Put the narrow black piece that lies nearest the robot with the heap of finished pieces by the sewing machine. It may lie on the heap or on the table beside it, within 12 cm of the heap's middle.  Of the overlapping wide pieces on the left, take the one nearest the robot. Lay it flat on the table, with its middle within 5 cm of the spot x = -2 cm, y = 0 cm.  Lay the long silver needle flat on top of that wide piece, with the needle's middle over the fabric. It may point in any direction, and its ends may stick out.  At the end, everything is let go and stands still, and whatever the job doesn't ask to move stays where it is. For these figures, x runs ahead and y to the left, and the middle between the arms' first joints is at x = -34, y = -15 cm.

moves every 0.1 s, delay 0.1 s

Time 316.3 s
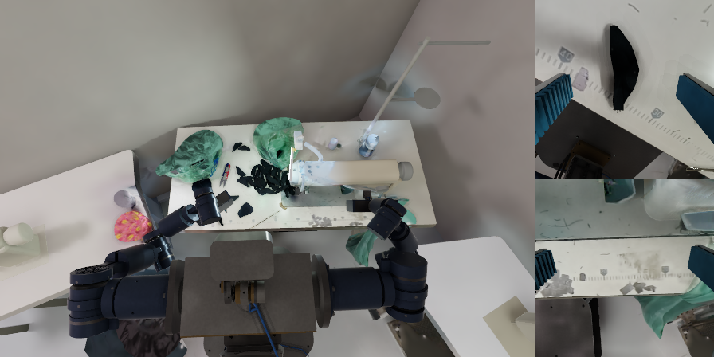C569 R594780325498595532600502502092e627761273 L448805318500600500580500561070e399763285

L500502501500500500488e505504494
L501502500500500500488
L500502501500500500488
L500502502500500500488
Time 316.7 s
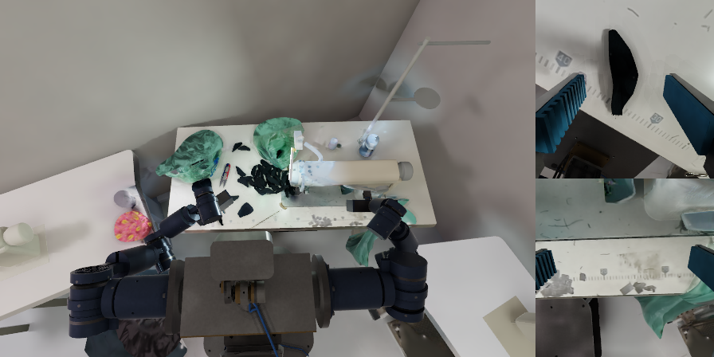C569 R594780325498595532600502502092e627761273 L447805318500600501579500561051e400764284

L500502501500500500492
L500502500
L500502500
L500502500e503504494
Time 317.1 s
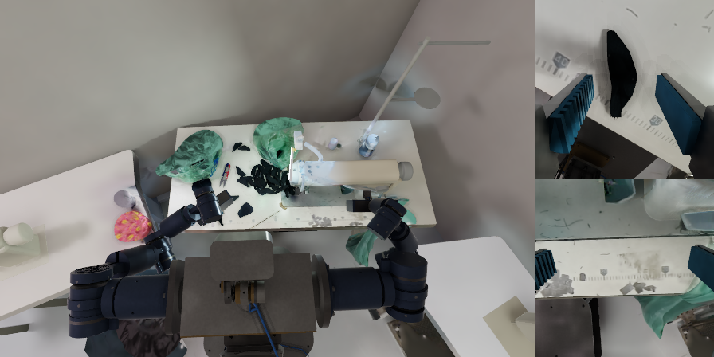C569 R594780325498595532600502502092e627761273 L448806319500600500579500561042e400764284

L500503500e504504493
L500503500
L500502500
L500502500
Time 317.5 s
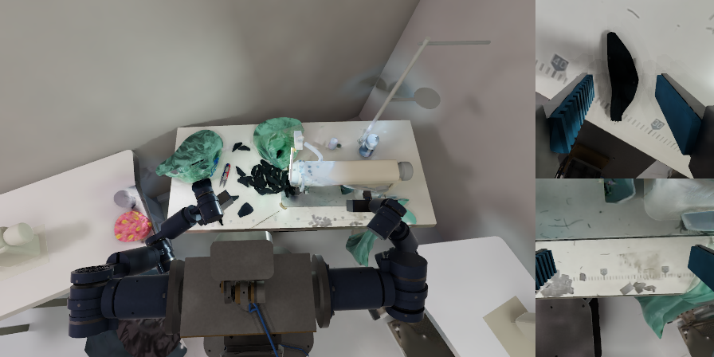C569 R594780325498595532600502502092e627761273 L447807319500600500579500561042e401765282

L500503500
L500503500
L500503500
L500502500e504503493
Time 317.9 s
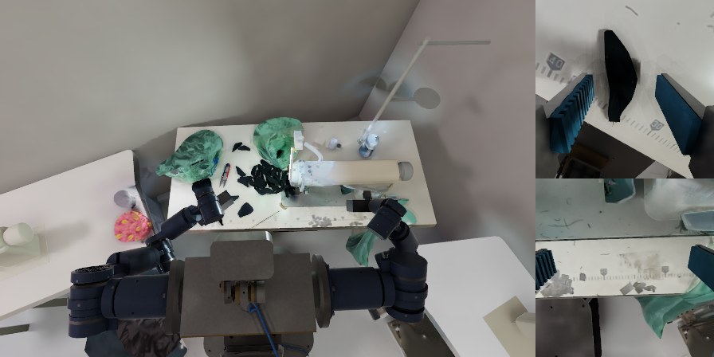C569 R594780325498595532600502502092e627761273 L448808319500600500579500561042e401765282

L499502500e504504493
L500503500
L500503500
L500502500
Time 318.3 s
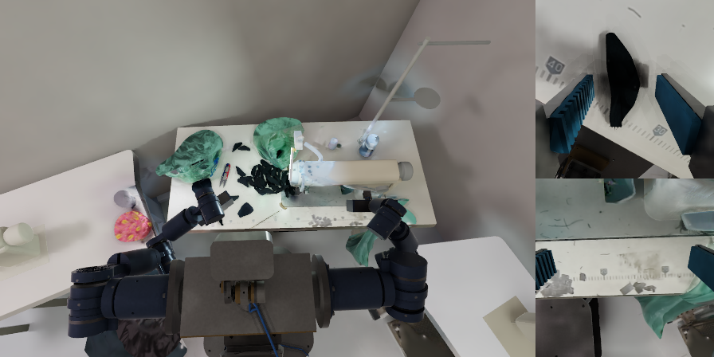C569 R594780325498595532600502502092e627761273 L447809319500600500579500561042e402766280

L500502500
L500503500
L500503500
L500502500e504503493
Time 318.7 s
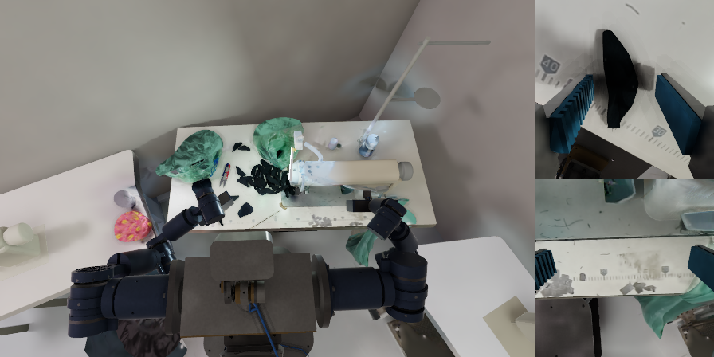C569 R594780325498595532600502502092e627761273 L448810319500600500579500561042e402766280

L500502500e505503493
L501503500
L500503500
L499502500
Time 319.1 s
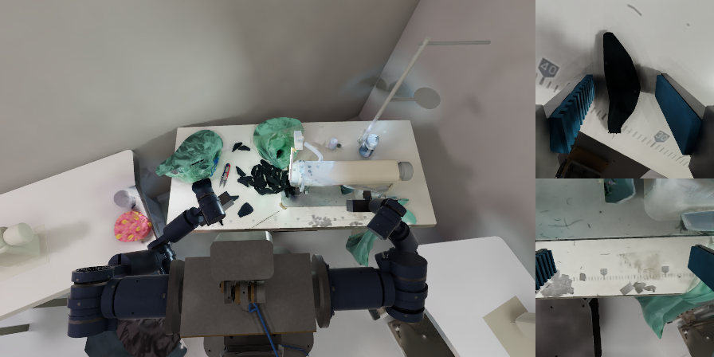C569 R594780325498595532600502502092e627761273 L447811319500600500579500561042e403767279

L499502500
L500503500
L500503500e504503494
L500500500
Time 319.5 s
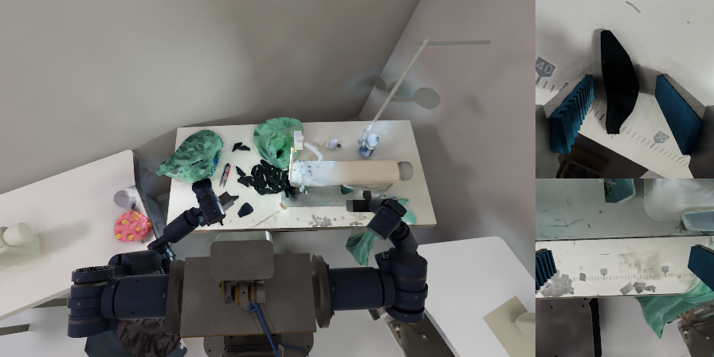C569 R594780325498595532600502502092e627761273 L448812319500600500579500561042e403767278

L500500500
L499500500
L500499500
hold
L500500500500500500494
L500500500500500500494
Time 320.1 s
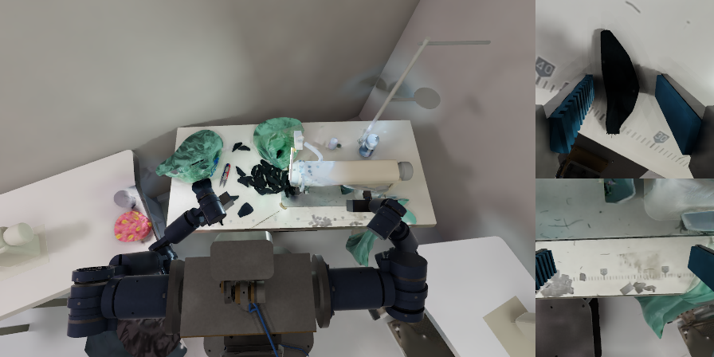C569 R594780325498595532600502502092e627761273 L448812319500600500579500561040e404767277

L499500500500500500488
L500500500500500500488
L500500500500500500488
L500500500500500500488
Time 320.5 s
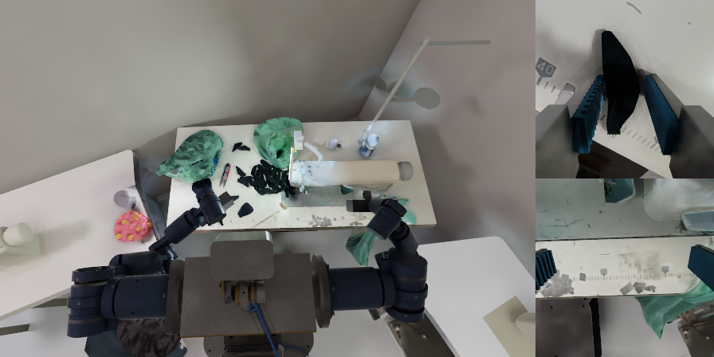C569 R594780325498595532600502502092e627761273 L448812319500600500579500561025e404767277

L500500500500500500488
L500500500500500500494
L500500500500500500489
L500500500500500500494
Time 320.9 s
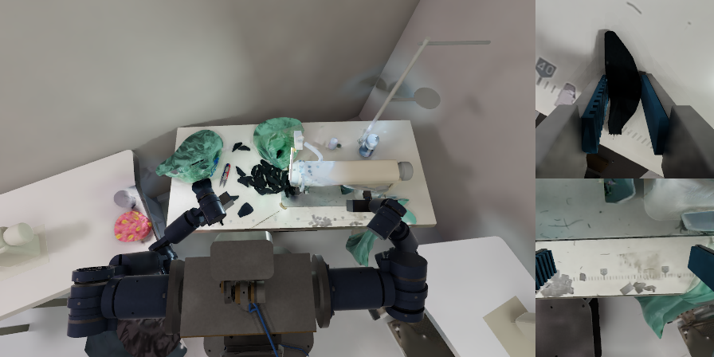C569 R594780325498595532600502502092e627761273 L448812319500600500579500561022e404767277

L500500500500500500494
L500496500500500500494
L500492500500500500504
L502486501
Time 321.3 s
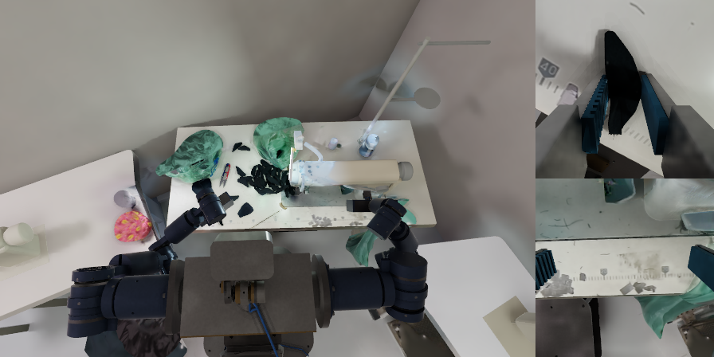C569 R594780325498595532600502502092e627761273 L447811318499600500579501561022e405767278

L503481502
L510474507
L516468511
L510480507
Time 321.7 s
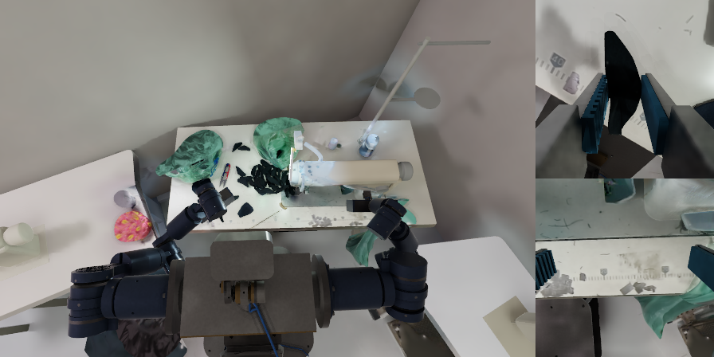C569 R594780325498595532600502502092e627761273 L450801321499600501579500561022e409764281

L503495502e499496506
Le496499503
hold
hold
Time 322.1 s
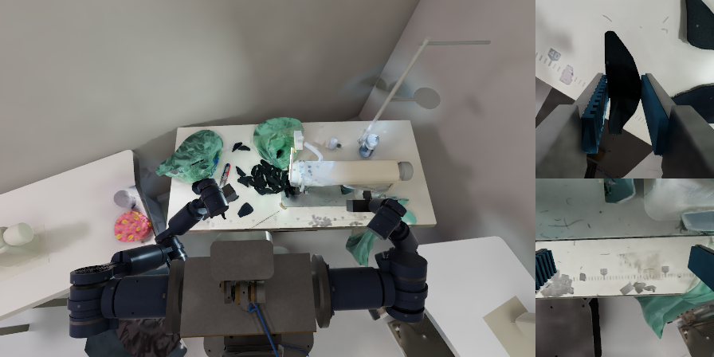C569 R594780325498595532600502502092e627761273 L452798322500600500579500561022e411761285

hold
L503501502e500499501
L511502510502498499500e502496504
L521502520503495497500e504492508
L529503529504493495500e506488512
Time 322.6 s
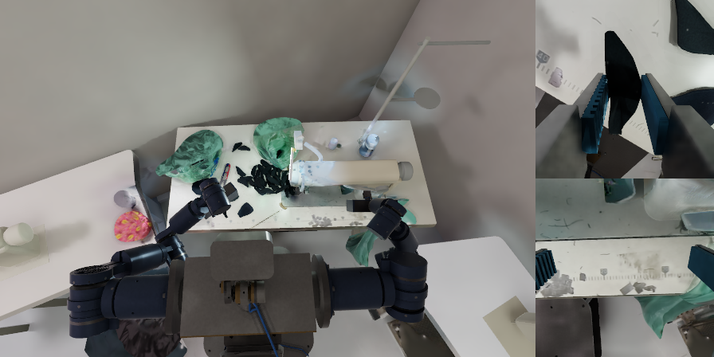C569 R594780325498595532600502502092e627761273 L455799325500600502577498563022e412759286

L535503536506491494500e508485514
L539503541506490493500e509482516
L541502545506490492500e510479517
L540500546507489491500e510477517
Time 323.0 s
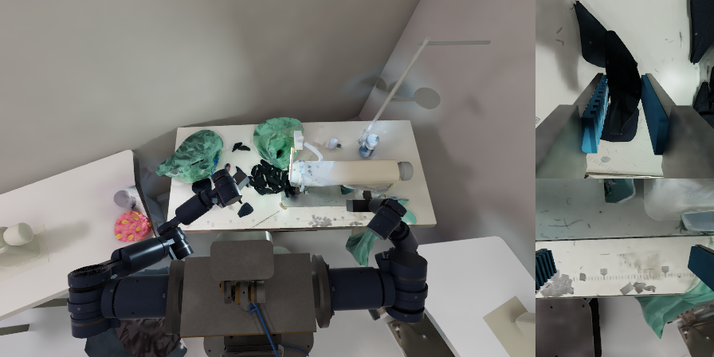C569 R594780325498595532600502502092e627761273 L469801342508599511567486573022e415752292

L537500546507489491500e510477515
L533498544506489491500e511477514
L529497541505490492500e510477513
L523497536505491493500e509479511
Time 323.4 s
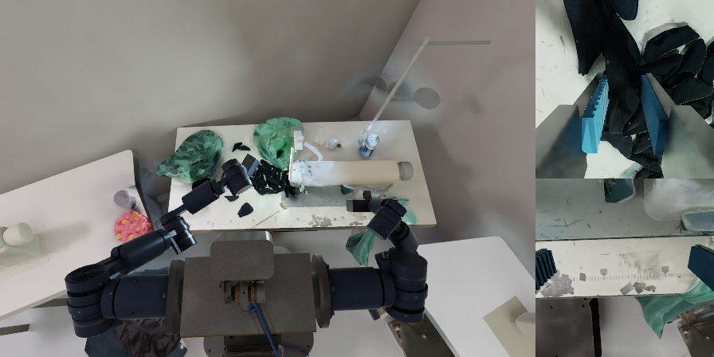C569 R594780325498595532600502502092e627761273 L484801362518596523551471581021e419743299

L518497529504493493500e506484507
L513496521503495494500e504488505
L507497512502497497500e503492503
L503498505e502496501
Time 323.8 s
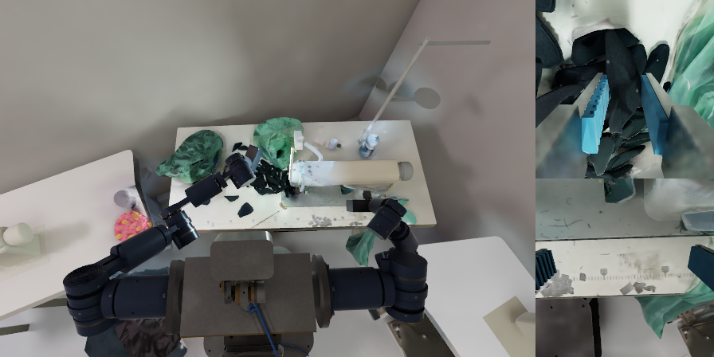C569 R594780325498595532600502502092e627761273 L490800374524592531540462583021e422736302

hold
hold
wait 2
L500506500
L500512500
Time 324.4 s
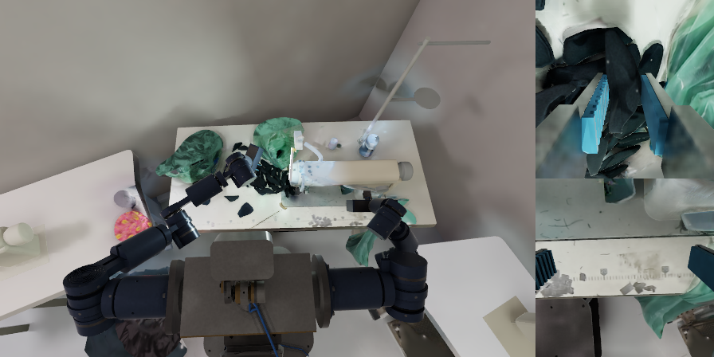C569 R594780325498595532600502502092e627761273 L491800374524592531539461583021e422735302

L500510500
L500508499
L500508500e496498503
L500506500e496497504
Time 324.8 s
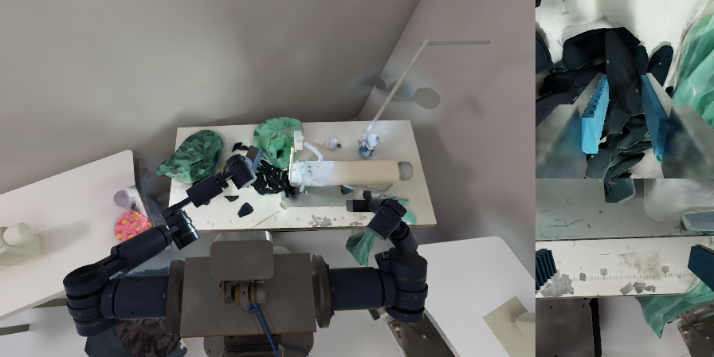C569 R594780325498595532600502502092e627761273 L491804374525592531539461583022e422736302

L499503501
L499501500500500500514
L500500500500500500512
hold
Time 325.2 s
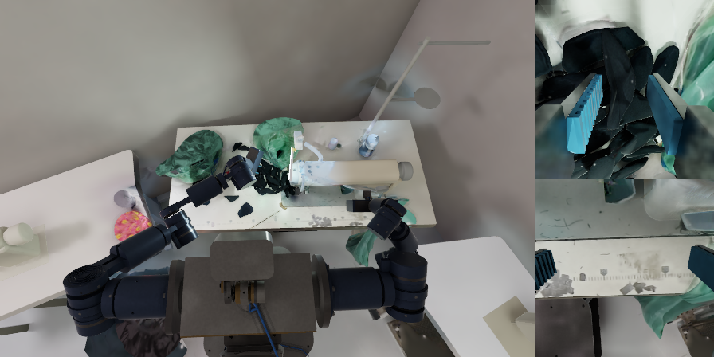C569 R594780325498595532600502502092e627761273 L491805374525592531539461583032e421736302

hold
hold
hold
L500493500500500500509
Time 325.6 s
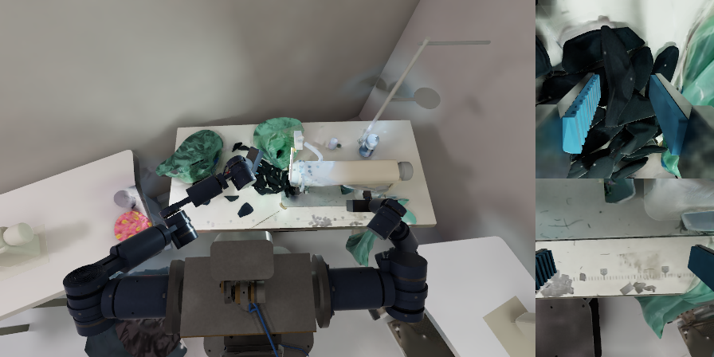C569 R594780325498595532600502502092e627761273 L491805374525592531539461583034e421735303

L500487500500500500509
L494482497499506503520
L489479494498513505518
L485478493498515505519
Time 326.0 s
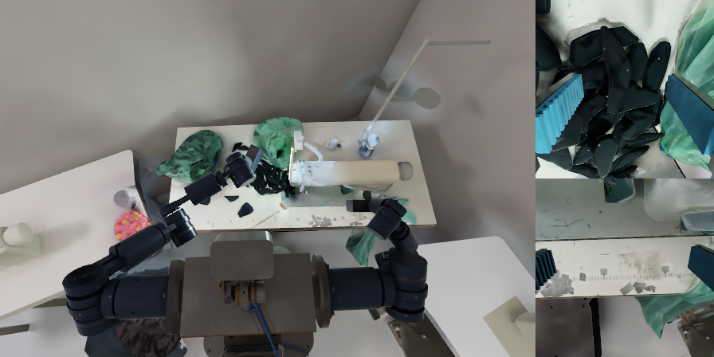C569 R594780325498595532600502502092e627761273 L490799373524593528547464581059e420734304

L482478491498516506515
L490487495499509504500
L497497499
L500500500
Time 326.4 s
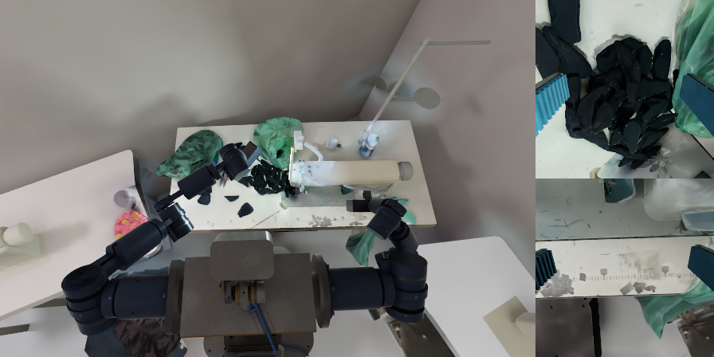C569 R594780325498595532600502502092e627761273 L485792370522595522562469572077e417731307

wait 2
L496501499500501500500e496503500
L484504498501505502500e486507502
L469508495501511505500e475511504
L456511489500516507500e465513504
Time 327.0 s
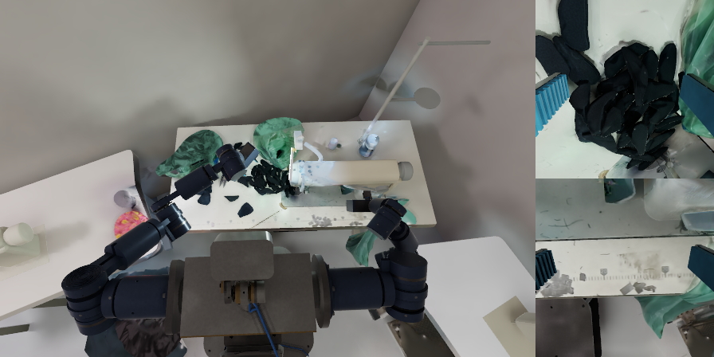C569 R594780325498595532600502502092e627761273 L480793370521595522567470568077e412733308

L446514482499519509500e457515503
L439516474498522511500e451514501
L436516466497525511500e448512498
L435515460496526511500e448510495
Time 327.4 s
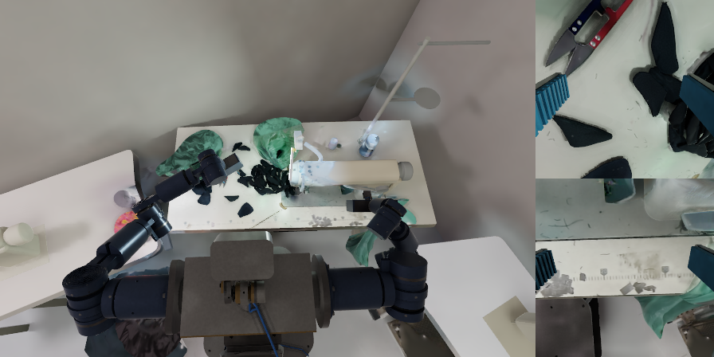C569 R594780325498595532600502502092e627761273 L457799359513598514588482543077e394739308

L438512458495525510500e451507494
L446509461494522509500e459504493
L459506469495516507500e470502494
L475503481497509504500e482501496
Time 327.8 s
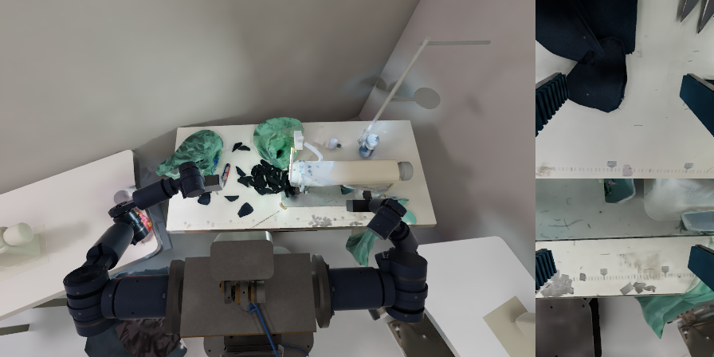C569 R594780325498595532600502502092e627761273 L434803341503600503599497510077e375742305

L490501493499503502500e493500498
L498501499
hold
hold
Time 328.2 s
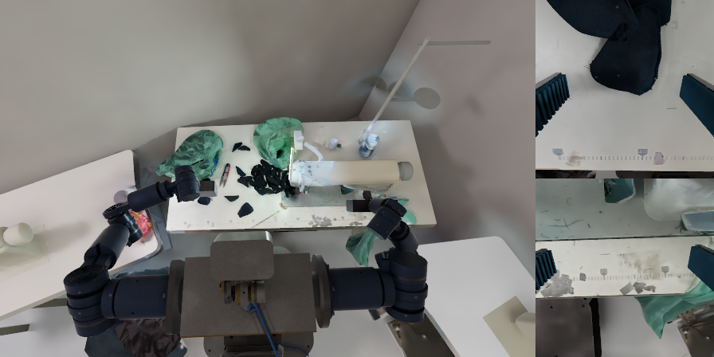C569 R594780325498595532600502502092e627761273 L429804337500600501600500504077e371742303

hold
L500506501500501500500
L500512501
L500512500500501500500e507517489
L500510500e510521486
L501510499
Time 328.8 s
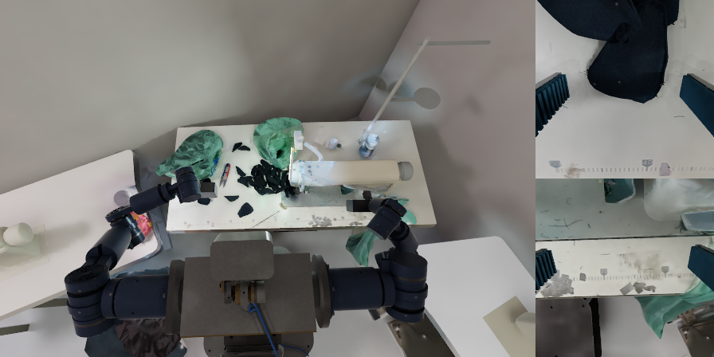C569 R594780325498595532600502502092e627761273 L429808337500600501600500502077e373746301

L500508500
L500506500e509514490
L500504500e512516488
L500503499
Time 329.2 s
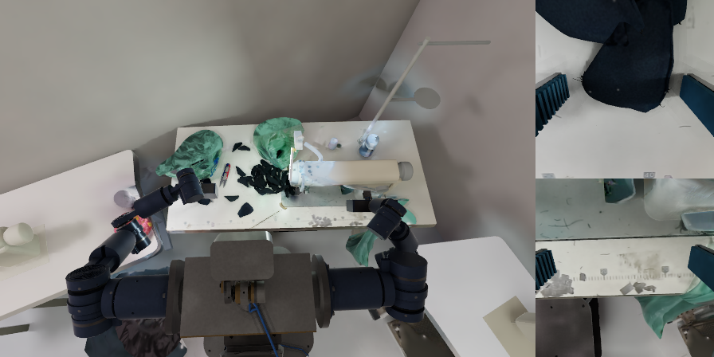C569 R594780325498595532600502502092e627761273 L429811337500600501600500502077e376751298

L500501500500500500494
L500501500500501500494e503503497
L500501500500500500488
L500500500500500500488
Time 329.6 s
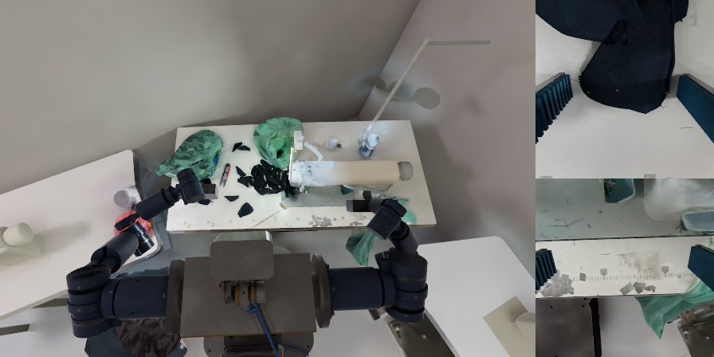C569 R594780325498595532600502502092e627761273 L429811337500600501600500501068e377753296

L500500501500500500488
L500500500500500500488
L500500500500500500488
L500500500500500500488
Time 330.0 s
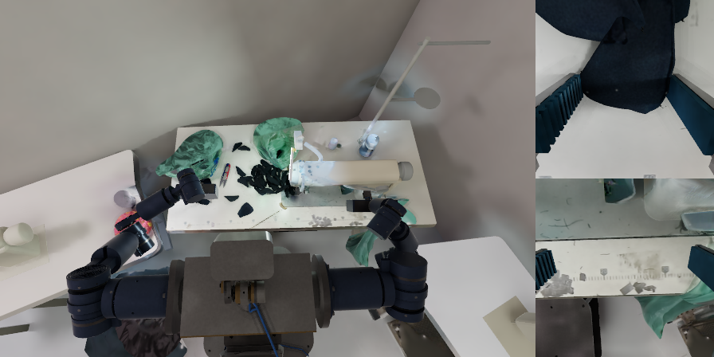C569 R594780325498595532600502502092e627761273 L429811337500600501600500502057e377753296

L500500500500500500488
L500500500500500500504
hold
L500500496
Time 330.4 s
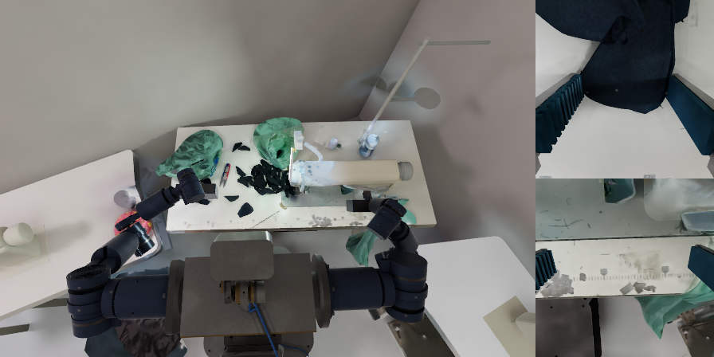C569 R594780325498595532600502502092e627761273 L429811337500600501600500502056e378753296

L500499491
L501498490
L502498491e509511489
L501498493e511513488
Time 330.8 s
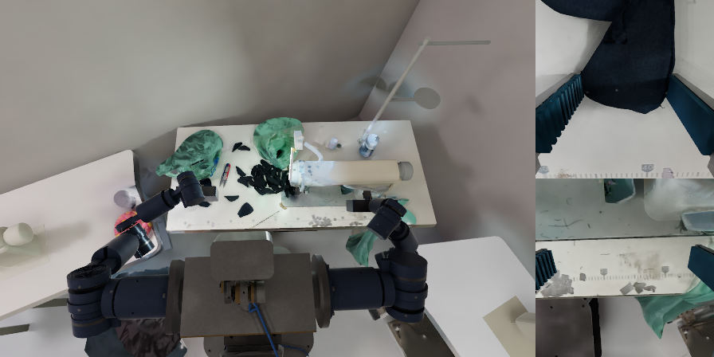C569 R594780325498595532600502502092e627761273 L429811334500600501600500502056e378755294

L505496491
L507493490
L508489491
L510487492
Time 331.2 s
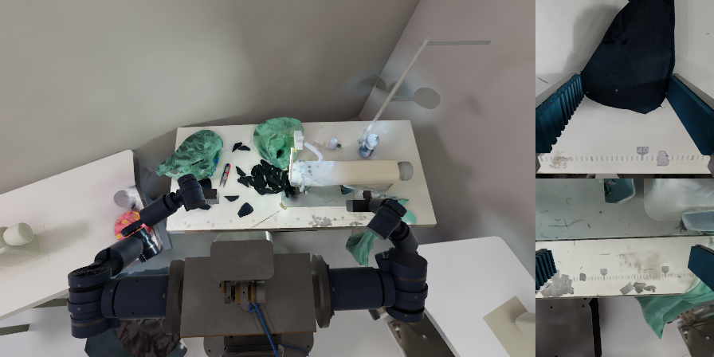C569 R594780325498595532600502502092e627761273 L431809330499600501600501502057e382758292

L506492496e511503497
L502498499e507504496
hold
hold
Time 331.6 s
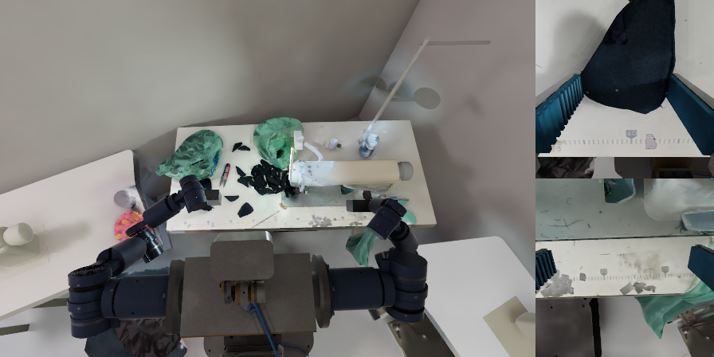C569 R594780325498595532600502502092e627761273 L434806329499600501600501502057e385758291

hold
L505500497
L510499493
L511499492
L511500493
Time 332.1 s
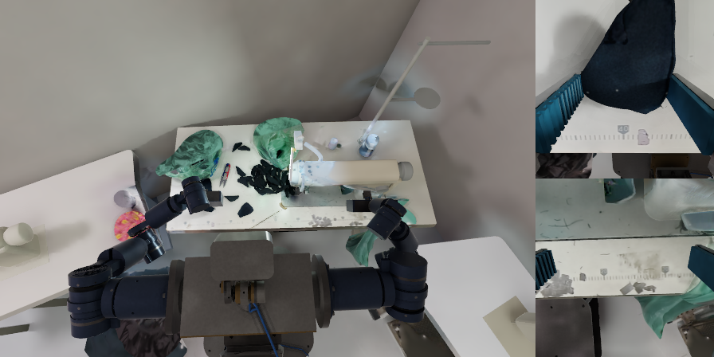C569 R594780325498595532600502502092e627761273 L436806327499600501600501502057e387759291

L512500493
L511501492e514506492
L511503492e514507491
L512504492
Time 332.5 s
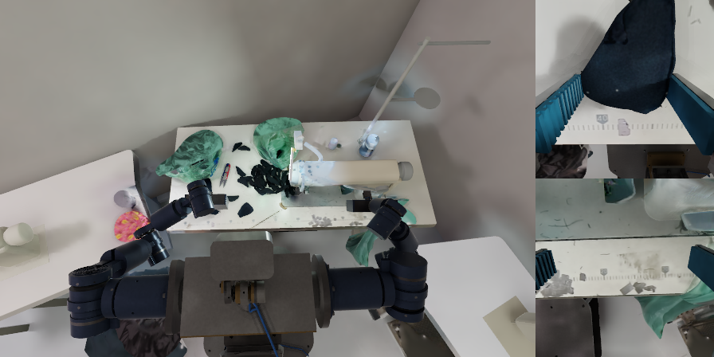C569 R594780325498595532600502502092e627761273 L442806324500600501600500502057e392760289

L511504493
L511504493
L507502495
L507503496e510506490
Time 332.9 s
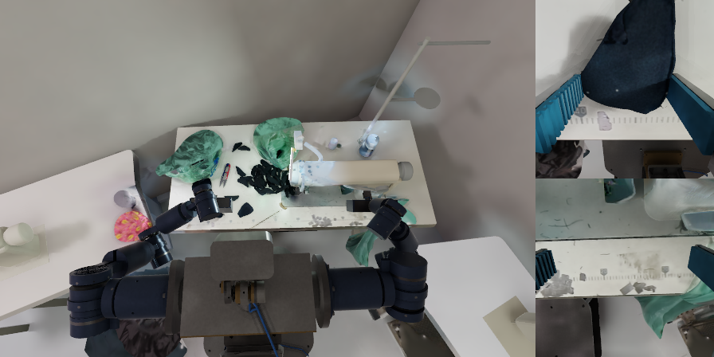C569 R594780325498595532600502502092e627761273 L446807321500600501600500502057e396762287

L509506494e513507488
L510507492
L505506497
L501506500
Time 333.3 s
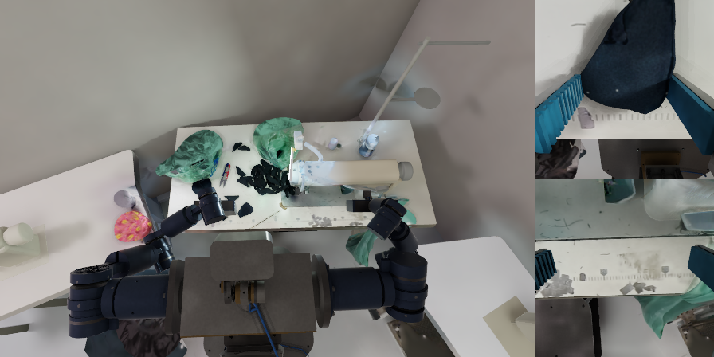C569 R594780325498595532600502502092e627761273 L449809319500600501600500502057e400764284

L500504500e505505491
L500503500e508505490
L501502499500500500514
L500500499500500500510
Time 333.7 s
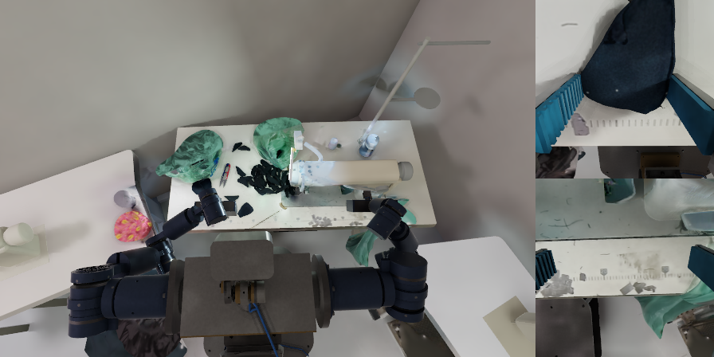C569 R594780325498595532600502502092e627761273 L450811319500600501600500502061e401765282

hold
hold
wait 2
L500493500
L500485500
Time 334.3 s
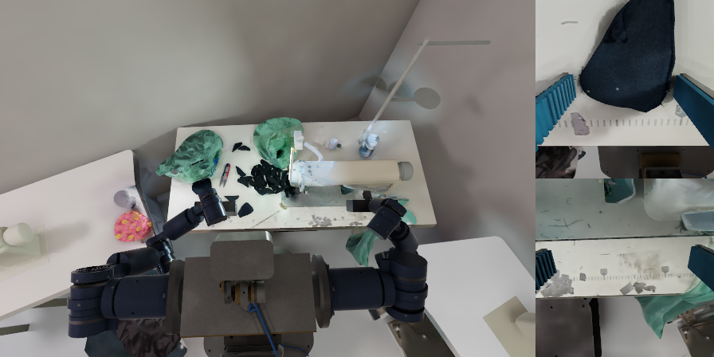C569 R594780325498595532600502502092e627761273 L450811319499600501600501502067e402765282

L503484500501507499494
L506485500502514498494
L508485499503516498488
L510486499503517498488
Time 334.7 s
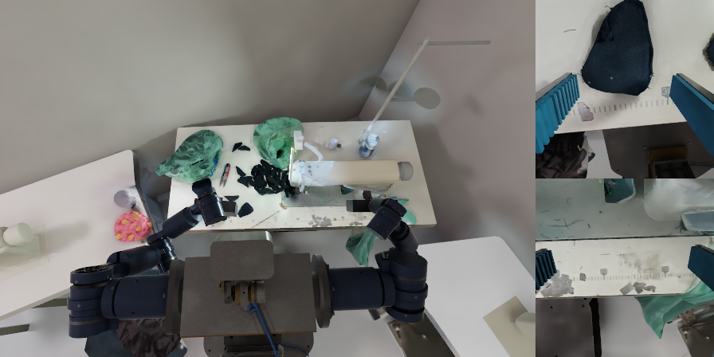C569 R594780325498595532600502502092e627761273 L452804319502600503599499488059e403763284

L512487499503517498488e507497503
L514487499503517498488e509497502
L515488499503517498488
L514489499504517498488
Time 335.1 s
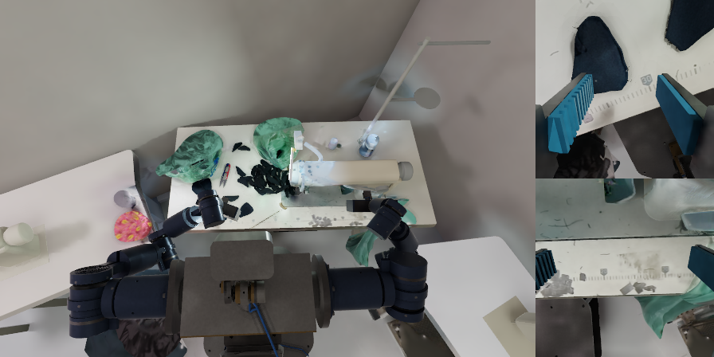C569 R594780325498595532600502502092e627761273 L456799319505600507593498462041e404761286

L508493499502510499488
L501498500500502500488
L500500500500500500491
hold
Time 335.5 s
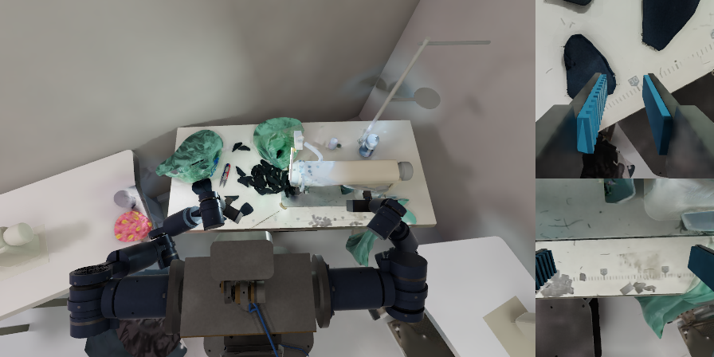C569 R594780325498595532600502502092e627761273 L460796319507599509587498451023e404760288

hold
hold
L506502500500502500500e503500499
L521506498500507499500e512499497
L539511497501513498500e522498494
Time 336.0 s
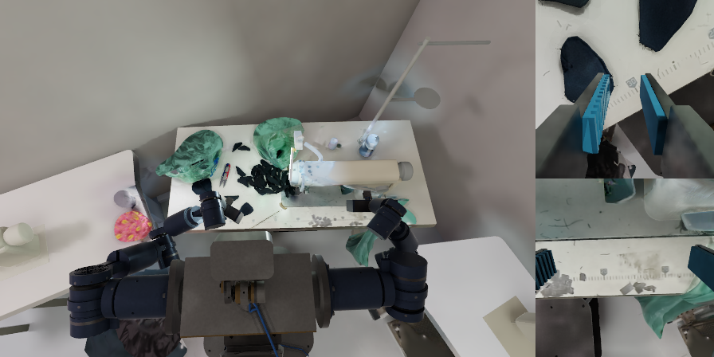C569 R594780325498595532600502502092e627761273 L462797319508599508586497448021e406760288

L553514495502518497500e529496491
L559513494503520497500e533494490
L559511494504520497500e534492489
L552510494505519498500e530492490
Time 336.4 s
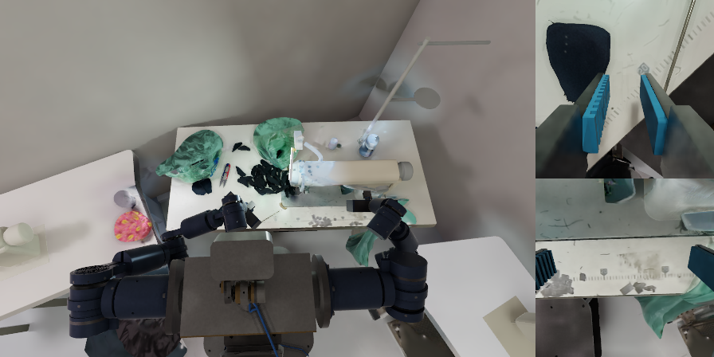C569 R594780325498595532600502502092e627761273 L484803317514599509568497426021e418758285

L542506494505516498500e523492492
L525502496503509498500e514495495
L509500499e505498499
hold
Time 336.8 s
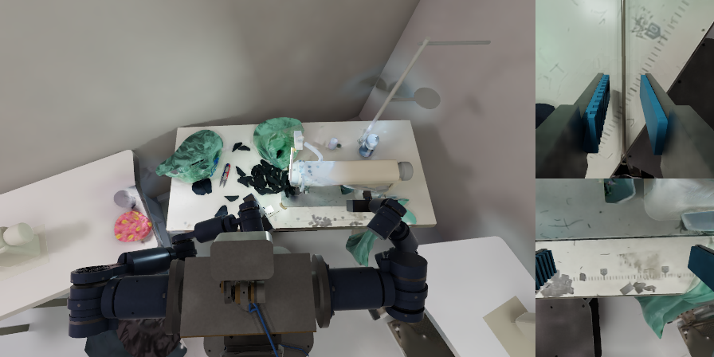C569 R594780325498595532600502502092e627761273 L499805316518598512552501415021e427755282

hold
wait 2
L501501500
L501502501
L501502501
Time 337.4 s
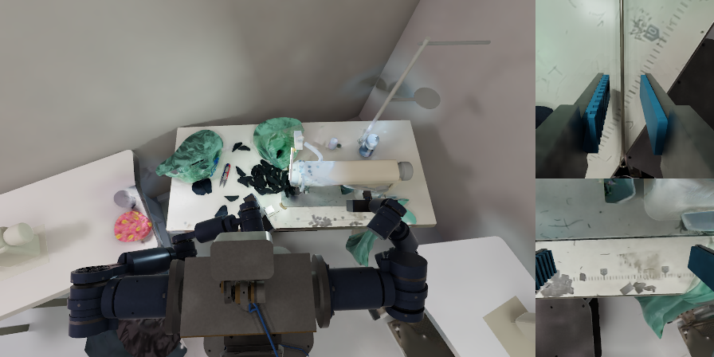C569 R594780325498595532600502502092e627761273 L500805316518598511552500415021e427755282

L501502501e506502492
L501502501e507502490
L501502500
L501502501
